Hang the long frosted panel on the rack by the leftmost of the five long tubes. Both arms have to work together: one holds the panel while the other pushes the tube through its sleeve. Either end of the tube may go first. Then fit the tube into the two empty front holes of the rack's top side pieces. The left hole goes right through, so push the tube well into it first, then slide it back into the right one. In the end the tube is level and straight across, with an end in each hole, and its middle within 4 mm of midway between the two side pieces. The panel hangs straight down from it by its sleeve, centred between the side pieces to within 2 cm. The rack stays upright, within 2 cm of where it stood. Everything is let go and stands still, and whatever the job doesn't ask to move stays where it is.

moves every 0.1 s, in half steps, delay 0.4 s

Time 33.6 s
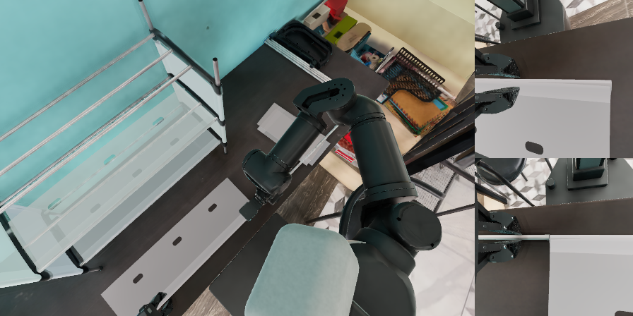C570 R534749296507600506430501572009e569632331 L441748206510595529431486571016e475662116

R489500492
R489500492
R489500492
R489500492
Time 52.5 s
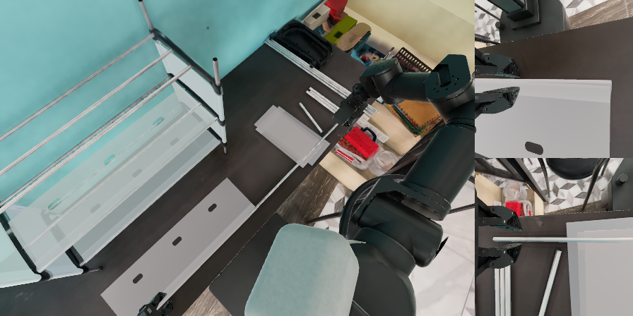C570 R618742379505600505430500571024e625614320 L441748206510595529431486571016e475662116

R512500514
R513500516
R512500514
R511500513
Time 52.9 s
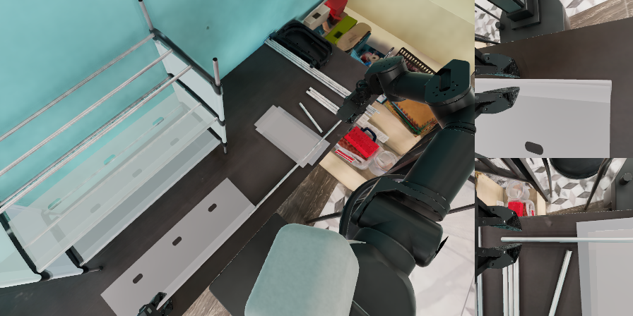C570 R622742383505600505430500571024e626619319 L441748206510595529431486571016e475662116

R508500512
R505500511
R502500513
R502498513
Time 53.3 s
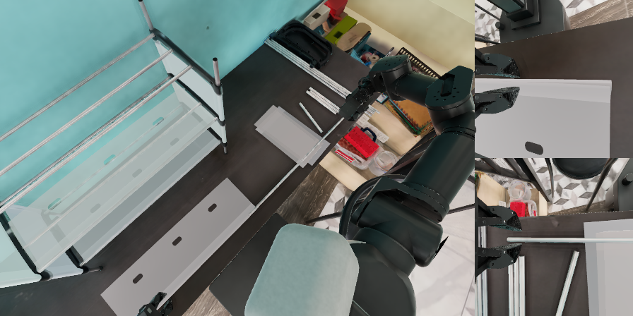C570 R625742385505600505430501571024e628624318 L441748206510595529431486571016e475662116

R499498512
R499496512
R500498509
R502498508
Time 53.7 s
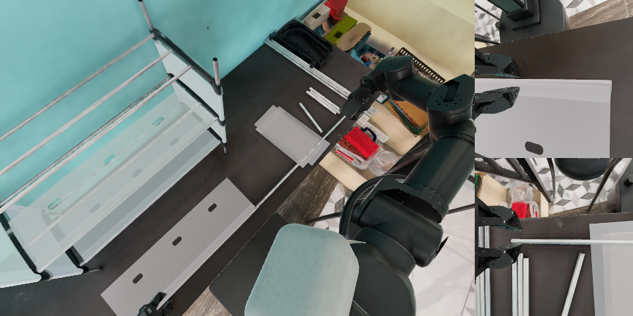C570 R627743387506600504430501571024e630630316 L441748206510595529431486571016e475662116

R502500508
R503500510
R498498510
R499496512
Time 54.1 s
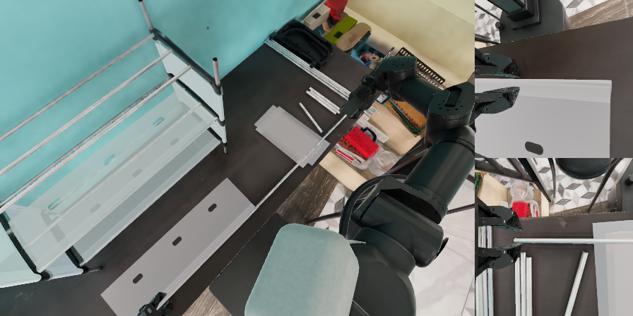C570 R628742388506600505430501571024e630634315 L441748206510595529431486571016e475662116

R502498508
R502500508
R501500506
R498500505
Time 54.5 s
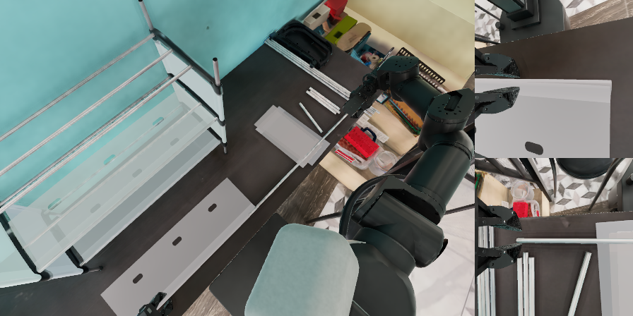C570 R629742389506600505430501571024e629638315 L441748206510595529431486571016e475662116

hold
hold
hold
hold
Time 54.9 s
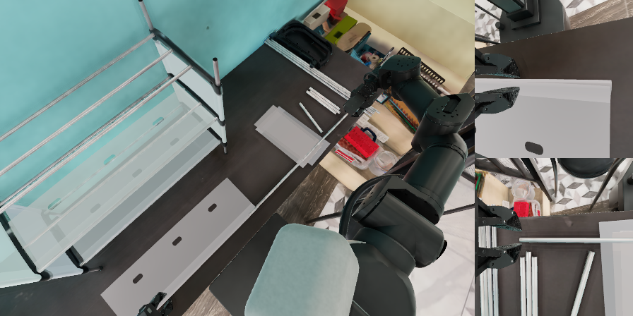C570 R630742391505600505430500572024e628640315 L441748206510595529431486571016e475662116

Re500530491
Re496558482
R490500503503504505500e485566483
R495498503e472566489
R501512484495502503500e456568497
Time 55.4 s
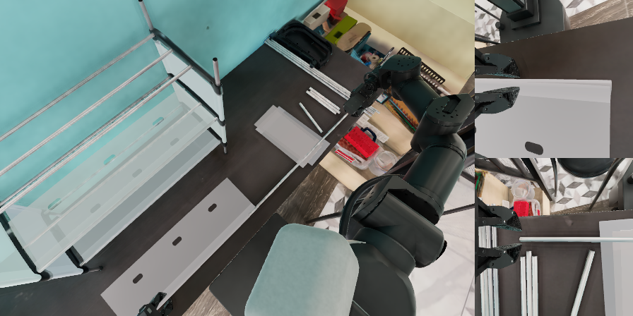C570 R630742390506600505430501571024e628642315 L441748206510595529431486571016e475662116

R501528466490504503500e441568503
R492536457488504504500e432564507
R491542451486504503500e424558513
R491550442481504503500e453546504
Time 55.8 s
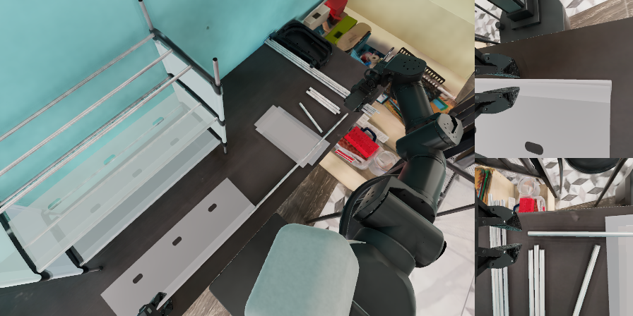C570 R630738396506599510429497571024e625651313 L441748206510595529431486571016e475662116

R487558435479504504500e442544509
R479560435480502505500e473536496
R477558436480502505500e464534500
R494562429479500497500e487528491
